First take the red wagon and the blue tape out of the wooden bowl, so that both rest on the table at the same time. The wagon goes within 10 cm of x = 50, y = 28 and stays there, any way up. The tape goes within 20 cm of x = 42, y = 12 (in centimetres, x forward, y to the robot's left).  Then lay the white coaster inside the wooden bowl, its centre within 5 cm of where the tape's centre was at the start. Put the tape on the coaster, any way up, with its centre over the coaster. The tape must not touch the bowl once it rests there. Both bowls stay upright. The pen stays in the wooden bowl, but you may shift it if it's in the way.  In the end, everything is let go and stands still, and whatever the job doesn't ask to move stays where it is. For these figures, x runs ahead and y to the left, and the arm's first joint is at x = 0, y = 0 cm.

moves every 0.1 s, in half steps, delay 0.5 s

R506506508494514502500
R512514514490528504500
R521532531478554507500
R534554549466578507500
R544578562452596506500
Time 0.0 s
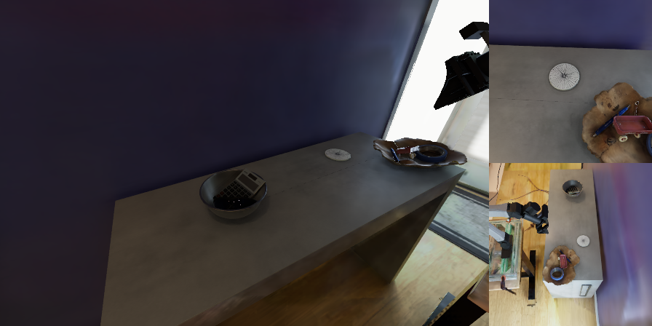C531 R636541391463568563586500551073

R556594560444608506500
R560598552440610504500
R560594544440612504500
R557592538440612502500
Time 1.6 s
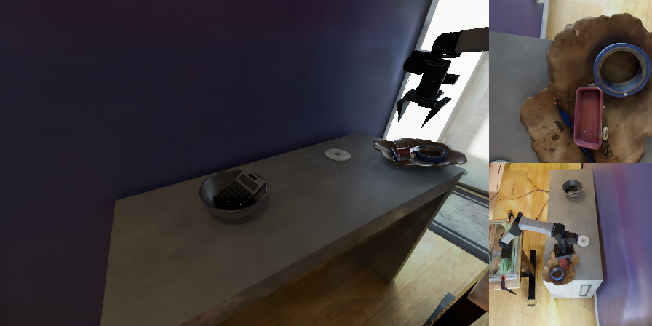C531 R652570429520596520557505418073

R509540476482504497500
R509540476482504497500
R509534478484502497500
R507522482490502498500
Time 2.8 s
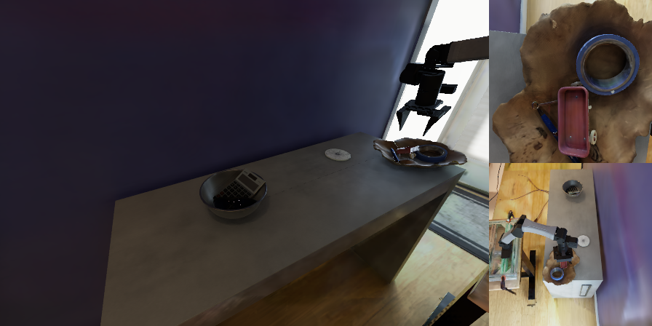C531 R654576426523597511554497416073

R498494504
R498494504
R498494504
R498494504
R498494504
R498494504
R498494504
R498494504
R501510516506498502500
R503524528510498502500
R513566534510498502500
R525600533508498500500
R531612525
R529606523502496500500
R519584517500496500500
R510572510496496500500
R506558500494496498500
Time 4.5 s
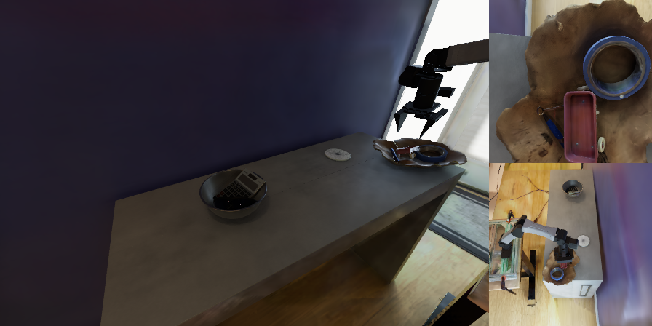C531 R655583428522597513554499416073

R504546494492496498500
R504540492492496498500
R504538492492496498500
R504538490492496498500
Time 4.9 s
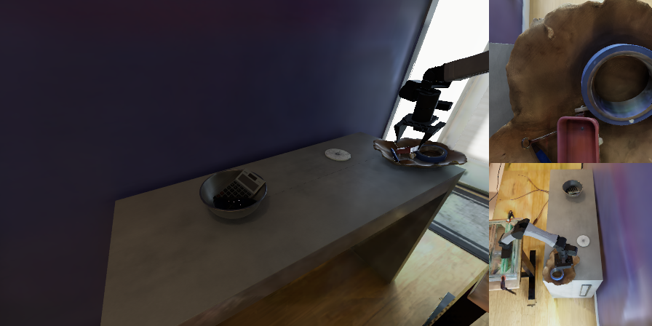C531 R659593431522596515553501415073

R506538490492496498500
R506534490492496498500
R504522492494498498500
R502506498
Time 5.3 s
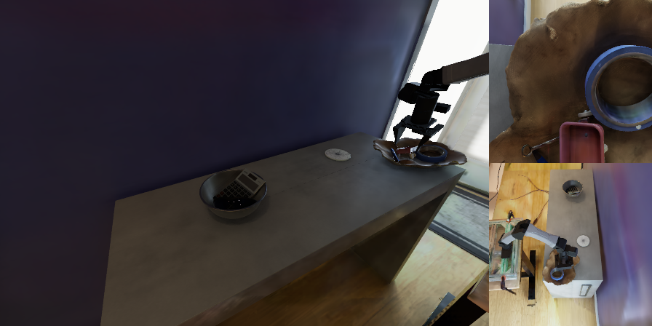C531 R659594431522596516553502415073

hold
R500494502
R500496502
R500496502
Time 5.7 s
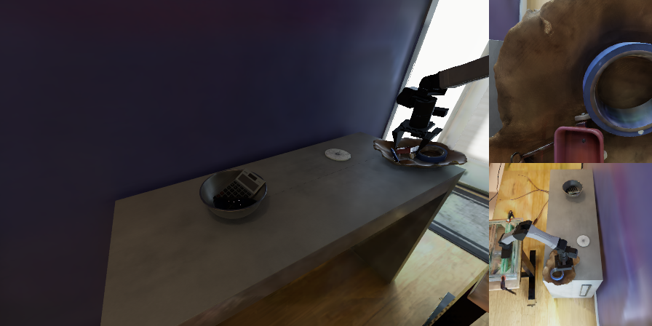C531 R659599430522597512554498416073

R500496502
R500496500
R500496500
R500496500
R500496500
R498496502
R498496500
R500496502
R500496500
R500496502
R500496502
R500496502
R498496502500500500460
R498496502500500500460
R500496502500500500460
R500496502500500500460
R498496502500500500460
R498496502500500500460
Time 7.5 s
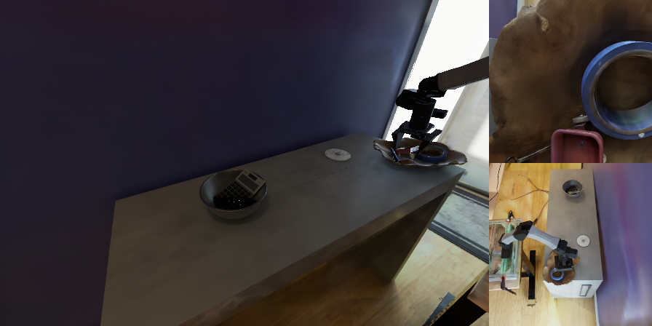C531 R660600430523597512555498416060

R498480490496500500490
R495464478494500498490
R487420470492500498490
R477378467494500498490
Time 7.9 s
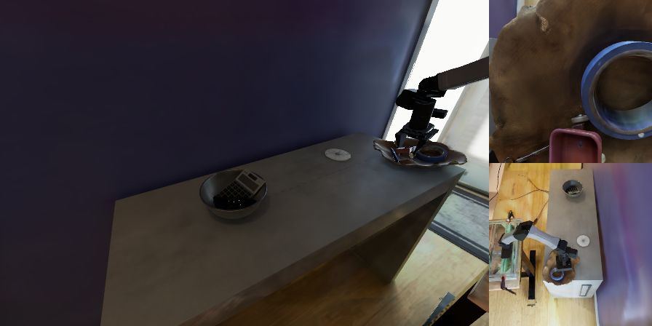C531 R660600429523597512555497416049

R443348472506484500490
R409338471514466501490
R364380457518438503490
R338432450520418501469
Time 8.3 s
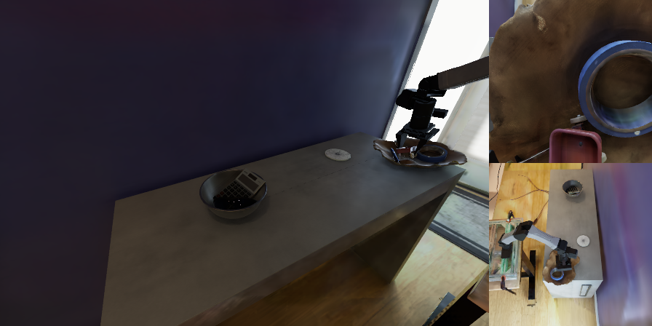C531 R660598427523597508555494416049

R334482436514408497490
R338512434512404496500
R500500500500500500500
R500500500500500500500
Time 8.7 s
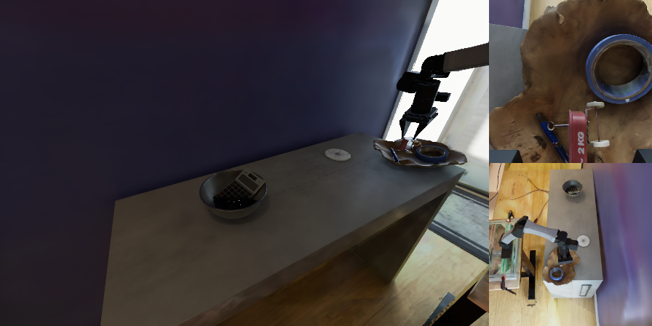C531 R648578426520596518565501424010

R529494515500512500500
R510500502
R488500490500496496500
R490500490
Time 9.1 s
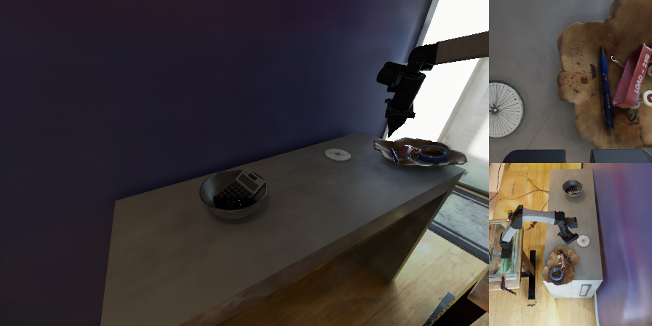C531 R621576414509596527591503459000

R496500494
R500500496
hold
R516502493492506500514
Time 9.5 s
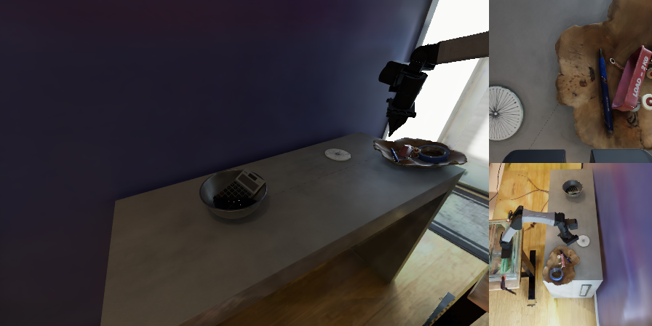C531 R627576418510596527587504451000

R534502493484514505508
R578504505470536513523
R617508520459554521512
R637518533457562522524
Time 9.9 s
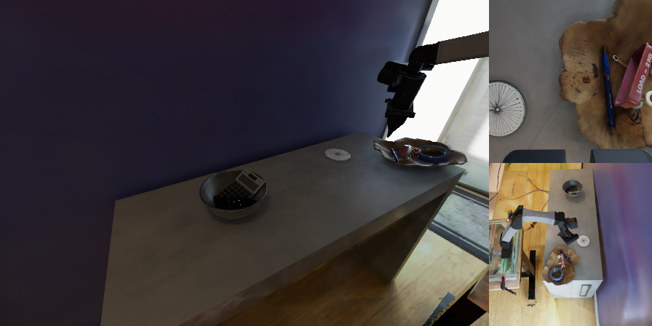C531 R626576417510596527588504452000

R633528529457558520511
R584530511467540517513
R544526504477526515500
R504516494484512513500
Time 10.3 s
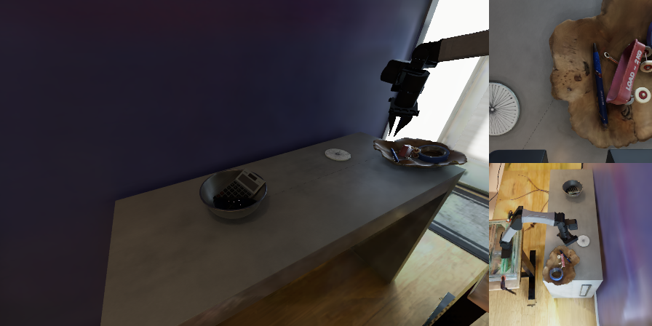C531 R634573419509598519582504442026

R490512494488506510500
R490514494490504508500
R492518494492504506500
R494520494492504504500
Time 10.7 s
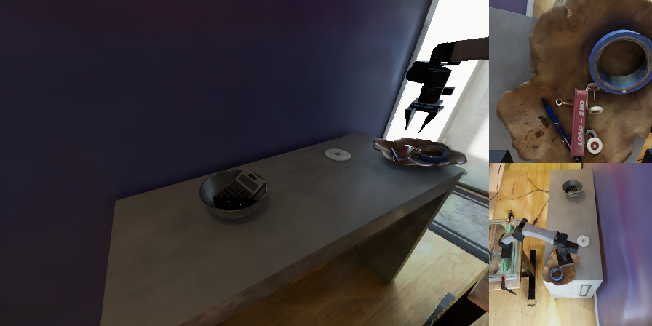C531 R656576426506600504562499422041

R496520496492504504500
R496520496492504504500
R496516496494502502500
R498506498
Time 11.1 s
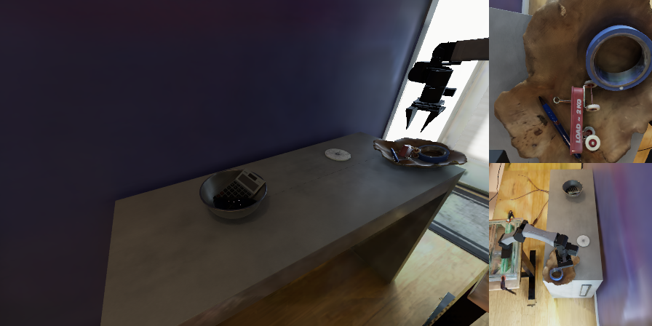C531 R655575426504600502562499421041

hold
R502496500
R500496500
R500496500
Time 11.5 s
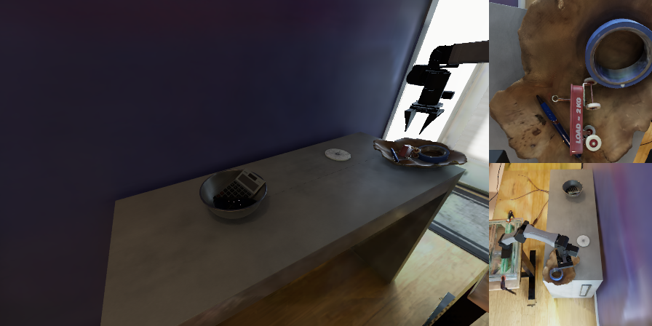C531 R654578426502600499561497421041

R500496500
R502496500
R502496500
R502496500
R500496500
R500496500
hold
R502496500
R502496500
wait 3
R508510510504502502500
R515522519508502504500
R521546523508504506500
R523556531512504506500
R515558529514504505500
R505556528514500505500
R495544524514498505500
R491530524514498505500
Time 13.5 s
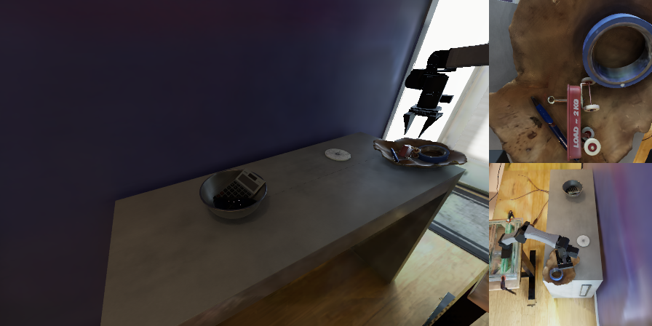C531 R655582425502600496560495420041

R493522520512498504500
R493516514510498504500
R493508514508498504500
R495502514508498504500
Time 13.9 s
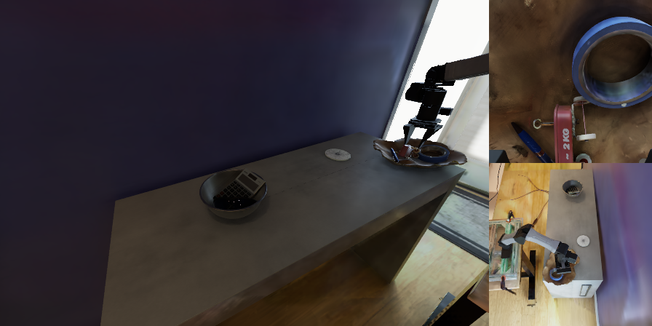C531 R658592424502600495558494419041

R495498516508498504500
R495498516508498504500
R495498516508498504500
R495498516508498504500
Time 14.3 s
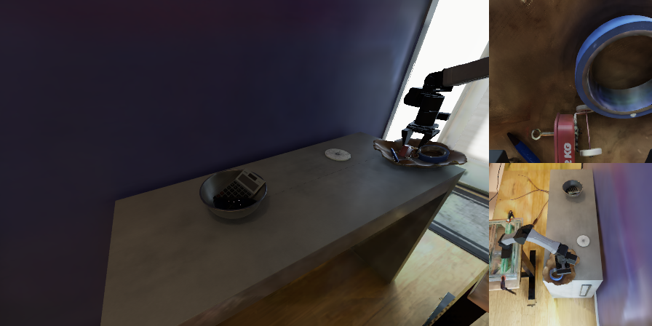C531 R658596424502600495558495418041

R495498514508498504500
R496498508506498502500
R498498504
R500496500
R500492500
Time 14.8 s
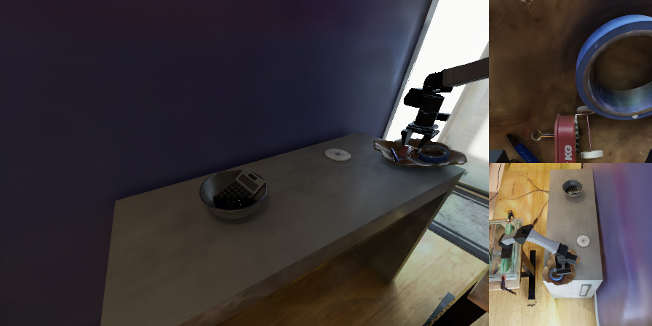C531 R658596425501600497558497418041

R500494498
R500494498
hold
hold
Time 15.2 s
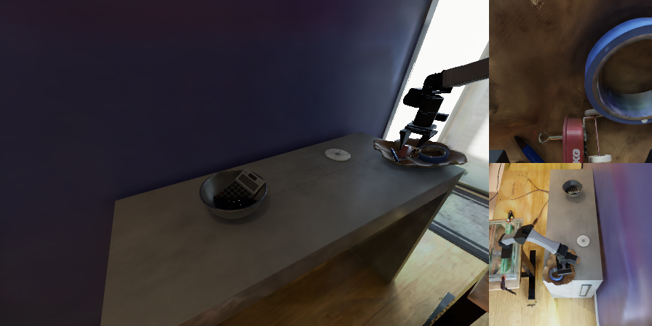C531 R657597426500600499558499419041

hold
hold
hold
hold
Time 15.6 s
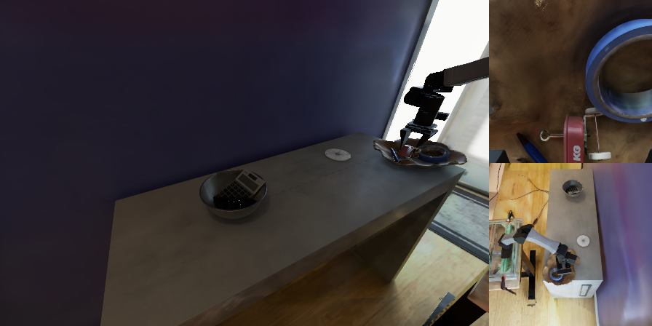C531 R657595426500600500558500419041

hold
R502502498498500500472
R500502498498500500472
R500502498498500500483
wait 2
R500502498498500500495
R500502496498500500482
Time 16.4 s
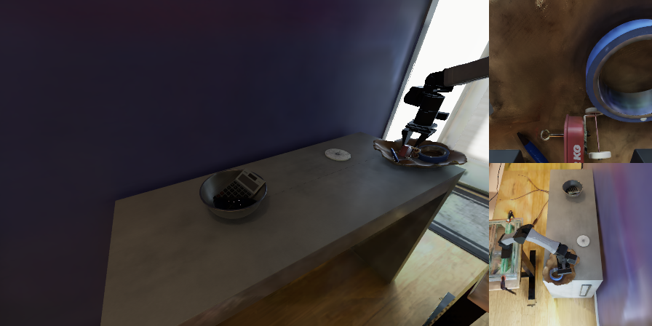C531 R657595426500600500558500419018

R502500494
R496488492496502500490
R488476490
R476448489
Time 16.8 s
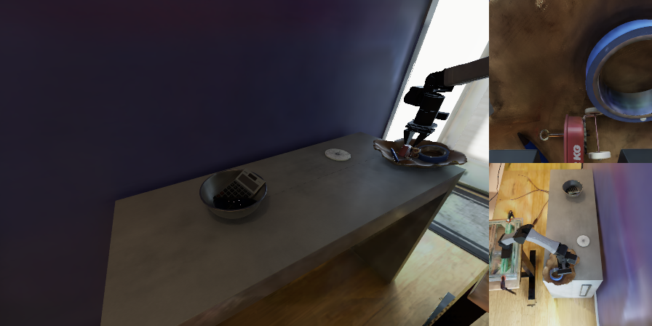C531 R657595426500600500558500419018

R464422489502502502490
R452396494510502504490
R446380494518504505490
R456388498518504505490
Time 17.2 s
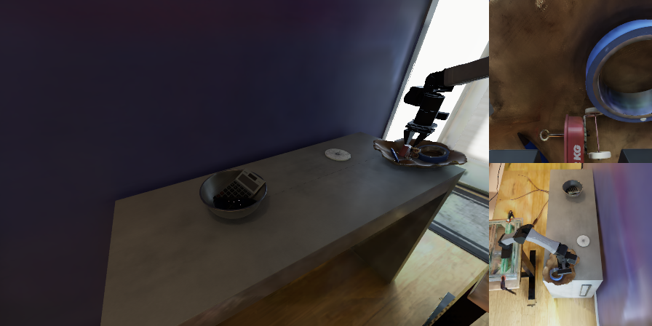C531 R657595426500600500558500419018

R466404503518504505490
R482438507512506506490
R490468504506506504490
R496480504502506502490
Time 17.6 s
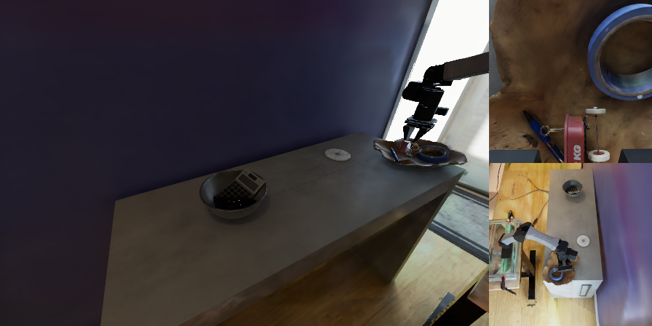C531 R652587424500600500560500420018

R496480504504506502490
R496480506504504502490
R496482506504504502490
R496482506504504502490
